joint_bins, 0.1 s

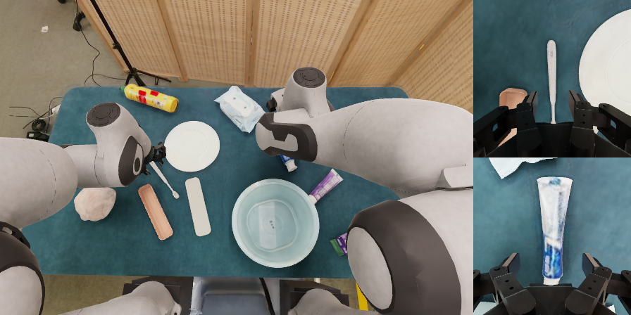R joints 8 16 3 -131 -1 148 -59, 521 -147 90, 0 0 -100, 44 -90 0, 78. L joints 16 2 -11 -153 1 155 -83, 414 283 87, 0 0 -100, 66 -75 0, 40. Camera 148 -10 871, 37 3 -93, 4 -100 -1

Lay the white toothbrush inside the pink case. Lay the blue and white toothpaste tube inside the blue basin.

128 131 128 128 128 131 128 212 128 132 128 128 130 132 126 120
